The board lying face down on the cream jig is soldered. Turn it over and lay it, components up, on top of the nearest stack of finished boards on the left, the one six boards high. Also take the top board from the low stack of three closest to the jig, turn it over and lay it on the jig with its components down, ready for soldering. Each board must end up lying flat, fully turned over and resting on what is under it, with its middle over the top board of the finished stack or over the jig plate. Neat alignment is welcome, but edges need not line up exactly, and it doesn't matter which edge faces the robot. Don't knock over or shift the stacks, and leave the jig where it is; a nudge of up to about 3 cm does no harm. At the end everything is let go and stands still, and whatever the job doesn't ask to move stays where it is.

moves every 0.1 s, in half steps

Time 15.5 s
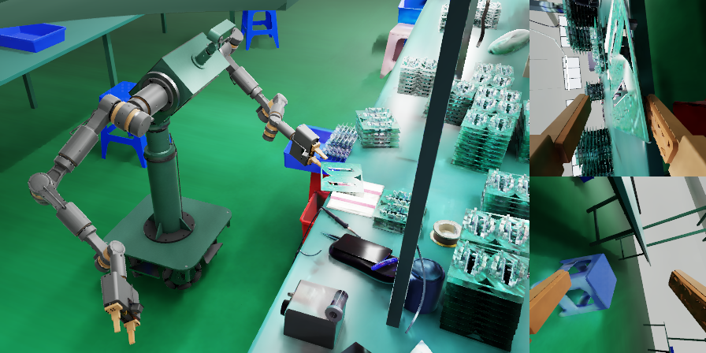C534 R405775473526523406473408470072e326728577 L555765671565525428484597518037e512764799

L499498498503500503477
L500496500501500502483
L500496500501500502477
L500496500503500503484
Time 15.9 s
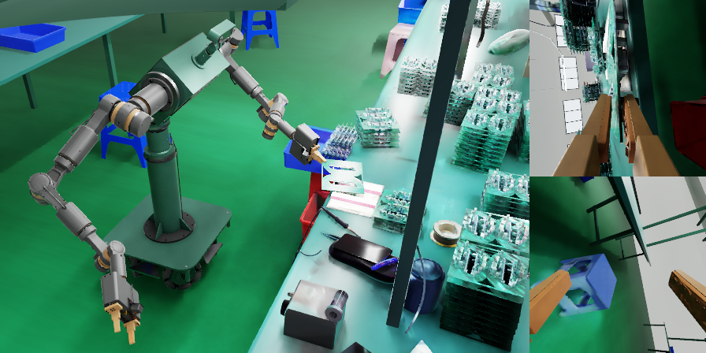C534 R405775473526523406473408470072e326728577 L555764671565527429482596520006e512763798

L502494499503500501493
L502492499500500500495
L495486504497500499500
L493476509496500495500
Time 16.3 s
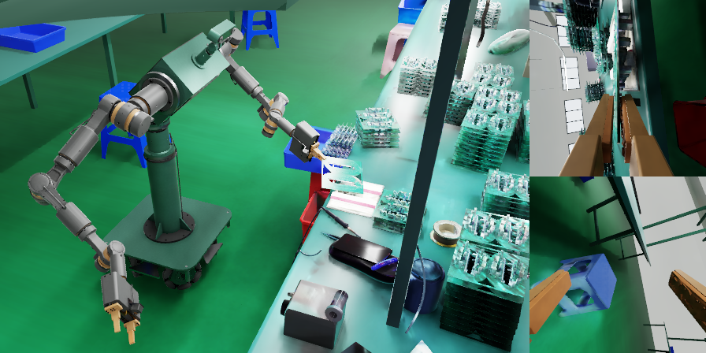C534 R405775473526523406473408470072e326728577 L555762671565526429482596520004e513763797

L491474510493500494496
L491476510494500496497
L491476510494500496497
L494482507
